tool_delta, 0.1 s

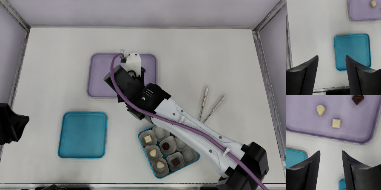R -47 623 224, -18 77 61, 98 11 15, 41. L -341 484 98, 7 66 75, 100 -1 -9, 50. Camera 760, 0 95 32, 100 0 0

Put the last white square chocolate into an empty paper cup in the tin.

R513501536495501503501 L500500500500500500501
